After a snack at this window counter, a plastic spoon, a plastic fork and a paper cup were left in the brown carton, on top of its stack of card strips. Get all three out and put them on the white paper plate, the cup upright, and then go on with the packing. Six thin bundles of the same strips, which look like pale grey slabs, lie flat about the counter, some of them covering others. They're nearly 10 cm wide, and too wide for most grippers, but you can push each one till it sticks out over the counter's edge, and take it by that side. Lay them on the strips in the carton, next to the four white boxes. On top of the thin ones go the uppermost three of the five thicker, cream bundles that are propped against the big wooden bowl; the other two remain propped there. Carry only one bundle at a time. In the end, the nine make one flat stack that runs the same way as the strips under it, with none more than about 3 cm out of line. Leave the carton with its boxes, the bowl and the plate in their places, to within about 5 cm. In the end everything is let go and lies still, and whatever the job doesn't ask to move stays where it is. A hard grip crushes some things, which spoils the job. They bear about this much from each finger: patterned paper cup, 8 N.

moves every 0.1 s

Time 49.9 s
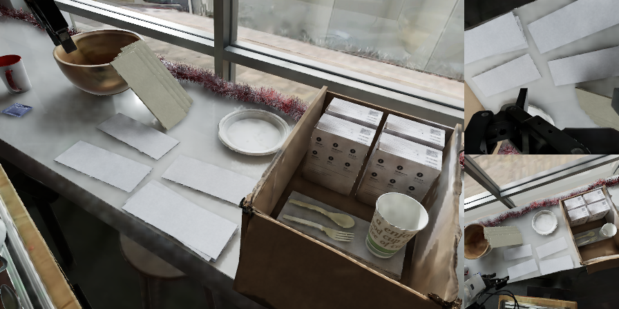C543 R424571406526597497439519577088e355474305

R514502495499494501460
R528504491498488501460
R536504489498485502460
R544506488498482502460
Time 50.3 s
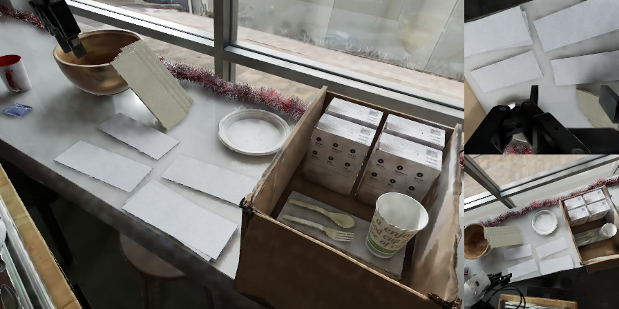C543 R430572403525597497431519570062e357473305

R547506487498480502461
R544506488499481501470
R545506488498481501479
R546506488498480501488
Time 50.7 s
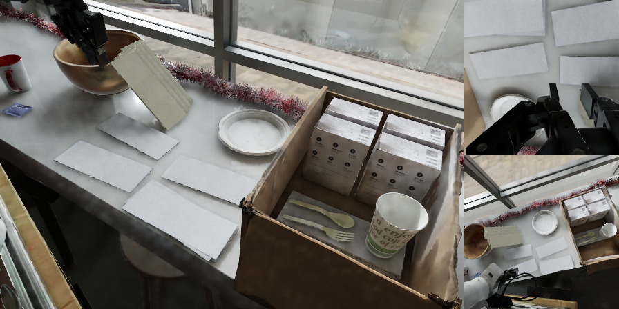C543 R443574399522597500419519555029e362471307

R543506489498481501500
R545506489498481501500
R547505489498480501500
R545503491498481501500
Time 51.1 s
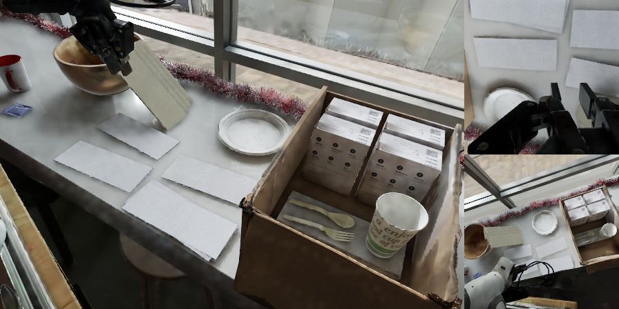C543 R454576395520598502410518539027e367468310

R548503491498480501500
R550503490497480501500
R548503491497481501500
R550504490497481501500
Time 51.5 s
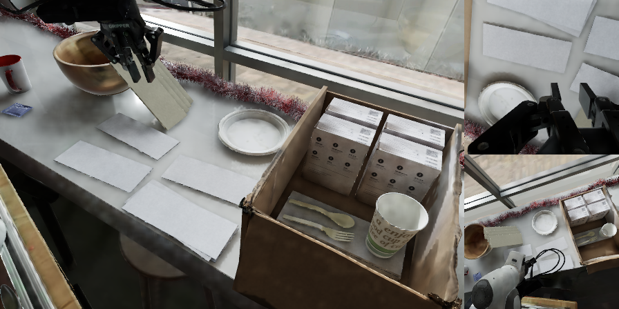C543 R466577391517598504403516521027e375466313

R552504490497480501500
R549504491498481501500
R551504490498480501500
R552504491497480501500
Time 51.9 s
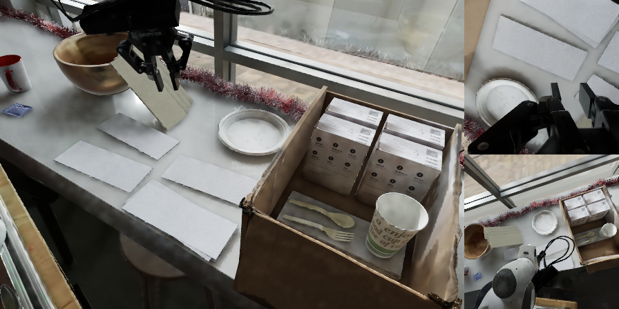C543 R478579386514599505401514502027e383464318

R548504493498481501500
R549504494498481501500
R550505494498480501500
R547505495499481501500
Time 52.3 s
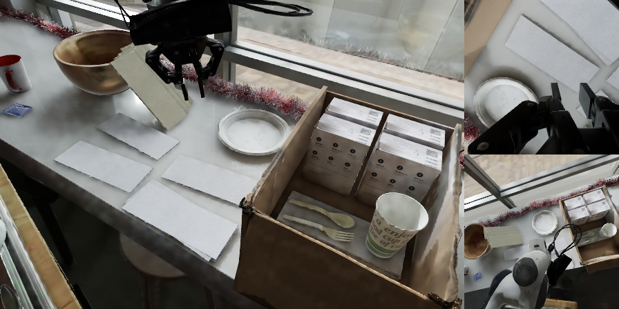C543 R491580382512599505402513482027e392464323

R548505494498481502500
R550505493498480502500
R547504494498481502500
R548505492498481502500
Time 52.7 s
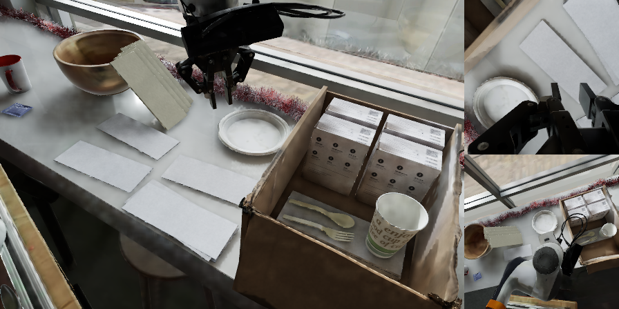C543 R503582378510599506407512464027e401464329

R548505491497480503500
R545504492497481503500
R547504491497481503500
R549504490497480503500
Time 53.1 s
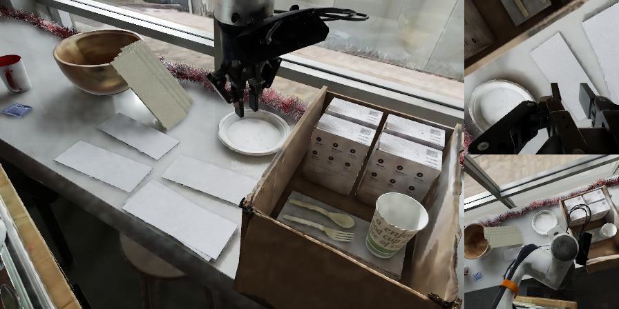C543 R515584375508600505416509447027e409467337

R546504490497482503500
R548504488497481503500
R549504488497480504500
R546504489497482504500
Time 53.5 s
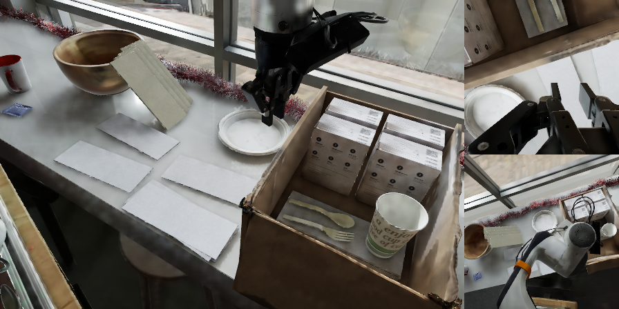C543 R527585371505600503427506432027e418471344

R549505489497481504500
R550506490498480503500
R547505492498481503500
R545513491499484503500
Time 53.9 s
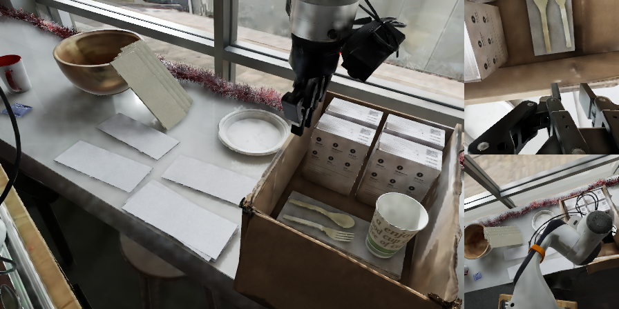C543 R540587366503600500441502420027e428477349

R543520492499485503500
R543527491499486503500
R533521495500490503500
R527527497501494503500
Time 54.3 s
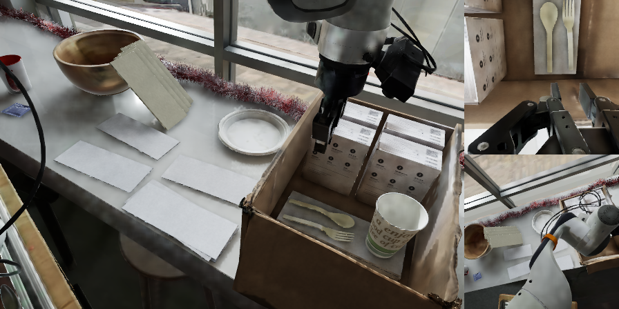C543 R549594363501600498450499413027e438484351

R523532498501496502500
R521535498502497502500
R519530498502498501500
R518528499
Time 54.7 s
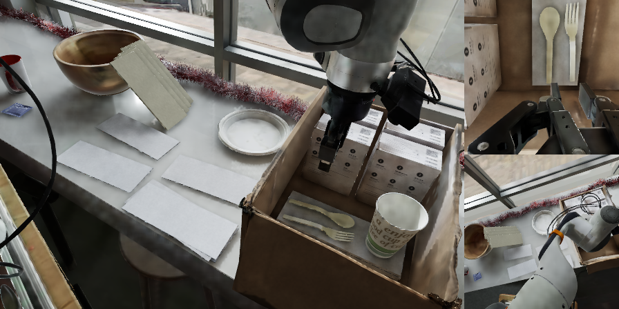C543 R553604361498600498452497412027e444491353

R516525501
R514522503502499498500
R512519504502499498500e513512492
R512516504503499498500e512510491
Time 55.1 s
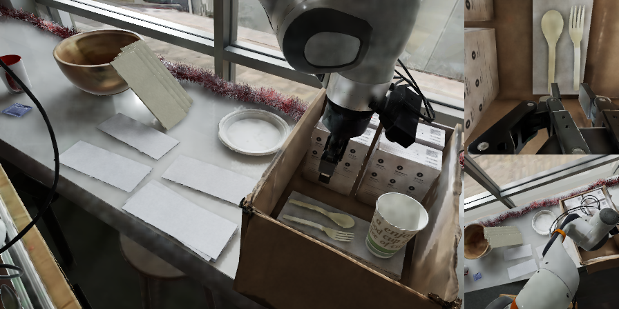C543 R554611361498600498453498412027e447494353

R511512502
R511509499
R510508500
R510508501
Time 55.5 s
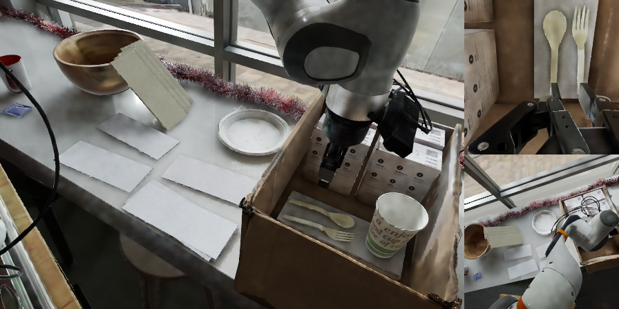C543 R554615361498600500452499412027e449496351

R510509501
R510507501
R510504501e507505492
R509502501e506504492
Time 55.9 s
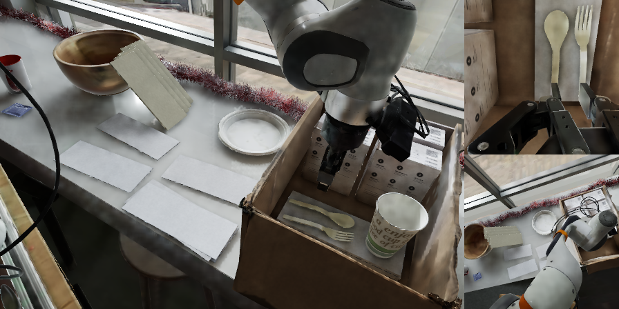C543 R555617361498600500453499412027e450497351

R509500500
R509499500
R508498500
R507499501
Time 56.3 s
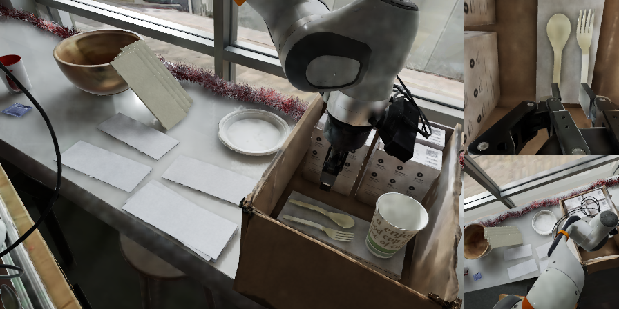C543 R556617361499600500453500412027e450497350

R505500500
R503501500
hold
hold
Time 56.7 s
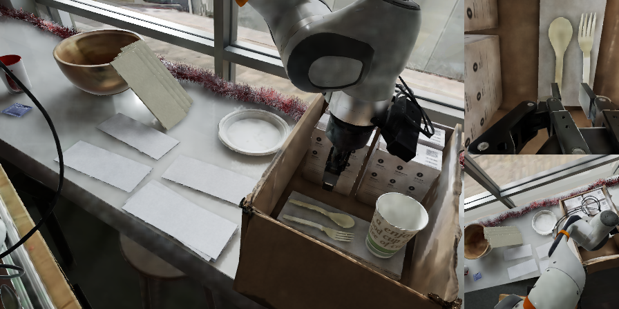C543 R557617361500600500453500412027e451498350

hold
hold
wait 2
R498515500
R498530500
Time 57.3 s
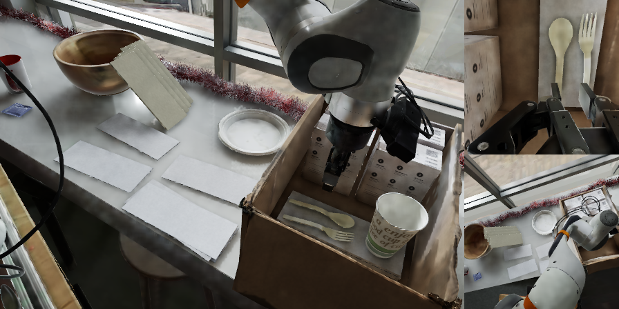C543 R557618361500600500453500412027e451498350

R497541500
R497538500
R497535501
R498528502
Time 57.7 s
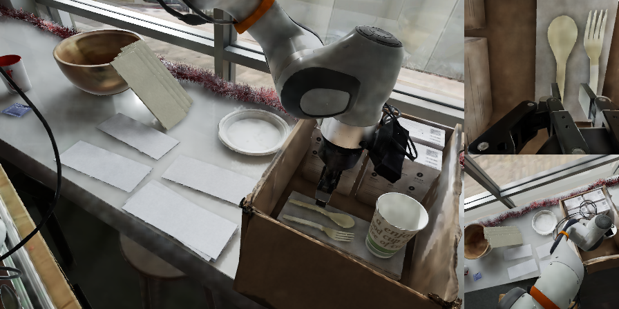C543 R556630360500600499453499412027e455503351

R500523502e509512494
R501517502e507509493
R502514501
R502511499
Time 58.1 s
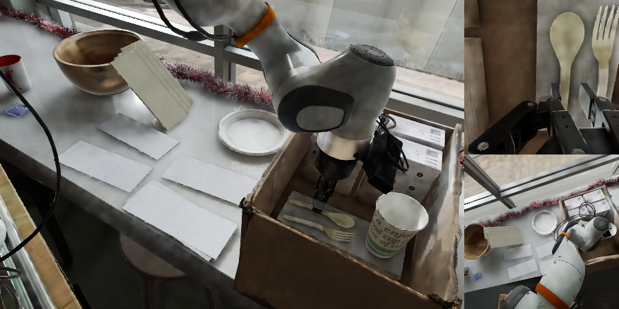C543 R556636361500600500453500412027e457506350

R501511500
R501510501
R501511501
R501511500
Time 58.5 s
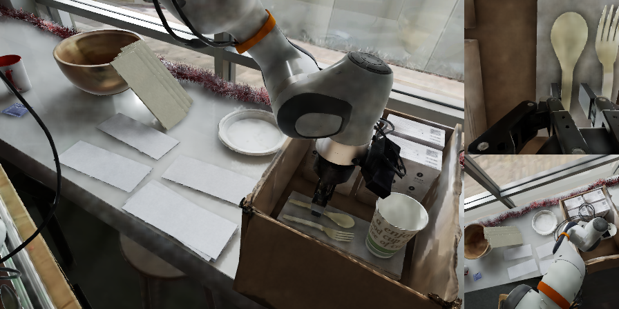C543 R556639361500600500453500412027e458508349

R501510500
R501507500
R501504500e503503495
R501502500e502502494
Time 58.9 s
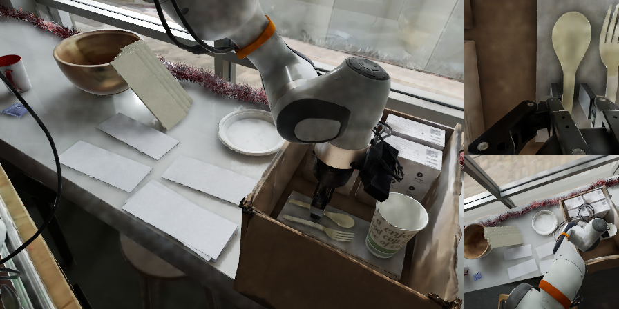C543 R556641361500600500453500412027e458509349

hold
hold
hold
hold
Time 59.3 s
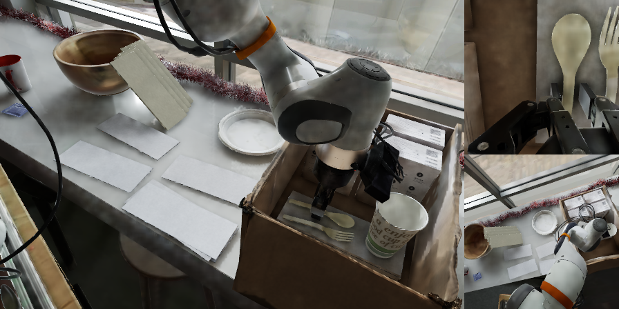C543 R556641361500600500453500412027e459509348

hold
R499501500499500500472
R499501500499500500472
R499501500499500501475
